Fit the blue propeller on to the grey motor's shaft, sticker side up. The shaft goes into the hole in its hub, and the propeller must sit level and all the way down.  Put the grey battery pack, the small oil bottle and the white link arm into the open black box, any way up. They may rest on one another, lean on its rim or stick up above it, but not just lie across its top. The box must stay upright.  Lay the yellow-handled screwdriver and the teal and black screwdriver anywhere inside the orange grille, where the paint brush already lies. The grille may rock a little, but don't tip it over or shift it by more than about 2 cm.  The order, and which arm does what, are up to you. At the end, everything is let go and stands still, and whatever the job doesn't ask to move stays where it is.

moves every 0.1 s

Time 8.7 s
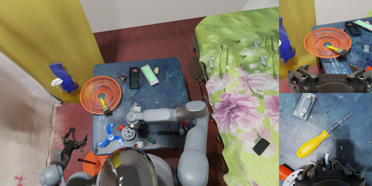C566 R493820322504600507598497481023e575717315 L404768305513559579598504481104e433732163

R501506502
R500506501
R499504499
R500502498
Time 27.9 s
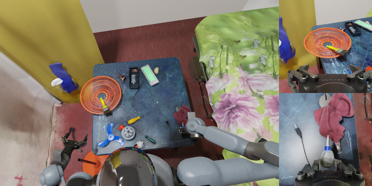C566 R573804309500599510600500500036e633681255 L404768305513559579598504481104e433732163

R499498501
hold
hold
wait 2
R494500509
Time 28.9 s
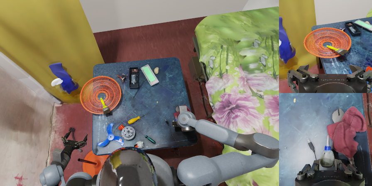C566 R559804323500599515600500500036e628693268 L404768305513559579598504481104e433732163

R458501556506500500490
R457501556506501500490
R457501554505500500490
R458501556505500500490e465532540
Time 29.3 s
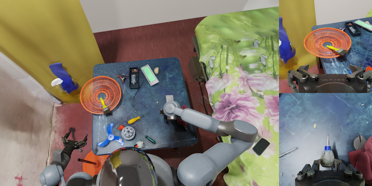C566 R541804345499597522600500501036e616707286 L404768305513559579598504481104e433732163

R458501556505500500490e462528538
R458502555505501500490
R459502555505501499490
R459501556505501499490
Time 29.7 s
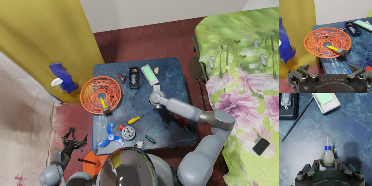C566 R522804366499596529600500501036e599716300 L404768305513559579598504481104e433732163

R459501555505500500490
R460502555505500500490
R460502555505501499490
R460502555505501499490e446497529
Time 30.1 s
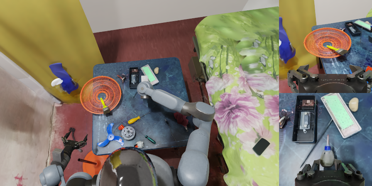C566 R503804388498593536600501502036e578719312 L404768305513559579598504481104e433732163

R460503554505500499490e444494526
R467503550505501499490
R472503544504501499490
R483512531
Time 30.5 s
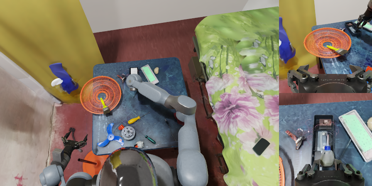C566 R487805406498591542600501502036e557717320 L404768305513559579598504481104e433732163

R490519521502501499490
R500530509
R502537502e482505499
R504531498e486503499
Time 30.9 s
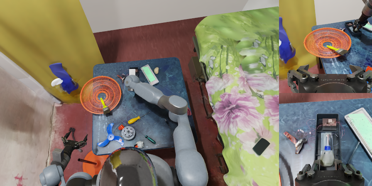C566 R485816410498590544600501502036e548718320 L404768305513559579598504481104e433732163

R504520500
R502509501500501500514
R501505499499500500510
R500502499500500500508
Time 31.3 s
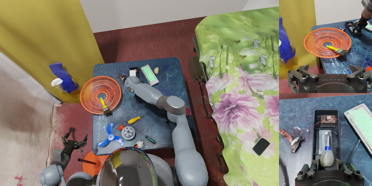C566 R486819410499590543600501501045e546719320 L404768305513559579598504481104e433732163

hold
R499501499
R500502499
R500502499
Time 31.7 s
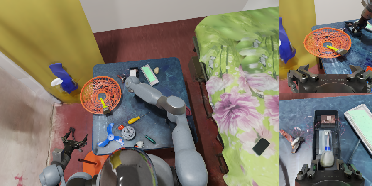C566 R485819410499590544600501501045e546719320 L404768305513559579598504481104e433732163

hold
hold
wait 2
R500490500 L510505504498503501493
R500479500 L520509507496507502493
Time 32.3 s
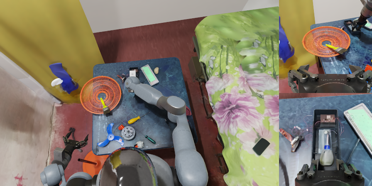C566 R486817410500590543600500501045e548718320 L407769306515561578598504478100e427731165

R501465499 L540516515493514503480e447498513
R503457498 L553523520489519505484e402481525
R514464490500498500500 L562526522488522505474
R523473483 L562531517487523507482e348423604
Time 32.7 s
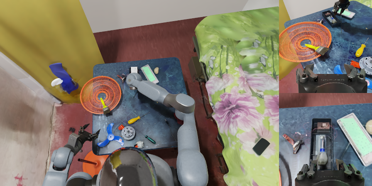C566 R491804407500590543600499501045e560714320 L428777315529572563589504454075e388720180

R538481472500497501500 L560536515485523508473e386437637
R545482466500496501500e568487483 L559536518485524508481e429453656
R551484462500496501500e568484477 L555536522486524509484e464459664
R549483462500496501500 L557539528484526512493e489454683
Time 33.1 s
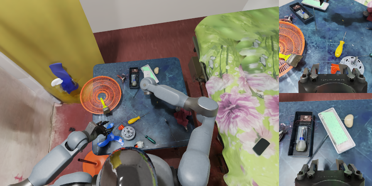C566 R513798395498590543600500505045e586709313 L453785320543578545575497434050e362710220

R549483462500496501500 L559547532482531516500e513435710
R549484460500496500500 L561555538480536521500e540426727
R550484460500496500500 L551565541480538526500e560422725
R550484461500496500500 L536573545483539530500e579417714
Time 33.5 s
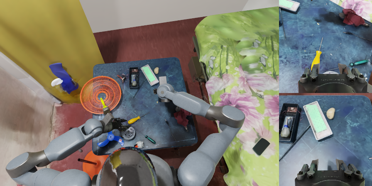C566 R532792383496590543600500509045e607703301 L479791322557578527560483422049e364714249

R552485462500496500500 L506569548489533532500e578412680
R551485461500496500500 L481561551495524531500e572416637
R546487465 L464539549500513525500e553429585
R540488469500498500500 L469514537503504513500e527456536
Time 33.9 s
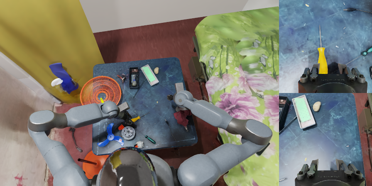C566 R556786367494590543599500513045e624692279 L483809333538592502539486409049e384692296

R526492478 L488503512501500503500
R518495486 L498502500
R505497493 Le506490506
R503499497 Le506490506
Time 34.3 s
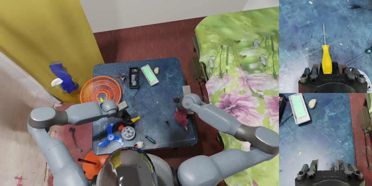C566 R563784363494590543599500514045e628688271 L481810334537593502539486409049e386688298

L499500502
hold
hold
hold
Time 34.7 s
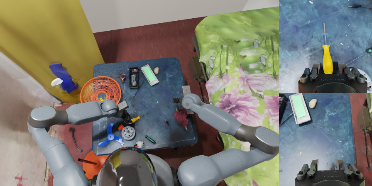C566 R563784363494590543599500514045e628688271 L481810334537593502539487409049e387687299

hold
hold
hold
hold
L504511501500499500500
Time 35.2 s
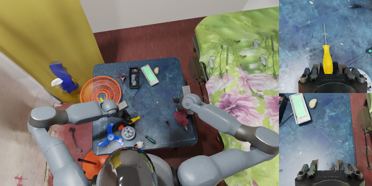C566 R563784363494590543599500514045e628688271 L481811335537593503539487409049e388688299

L509522502500498500500
L510528500500497500500
L509527501500497500500e520508512
L507520500e520499513
